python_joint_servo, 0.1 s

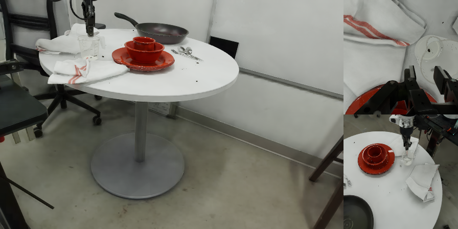R joints -7 20 7 -137 8 161 18, 516 13 119, 6 10 -99, 43 89 12, 32. Camera 10 -765 342, 69 49 -53, 63 -77 11
arm.servo_j([-0.127, 0.357, 0.125, -2.391, 0.140, 2.811, 0.310])
arm.gripper.move(0.032)

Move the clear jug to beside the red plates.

arm.servo_j([-0.114, 0.475, 0.123, -2.358, 0.134, 2.897, 0.317])
arm.gripper.move(0.031)
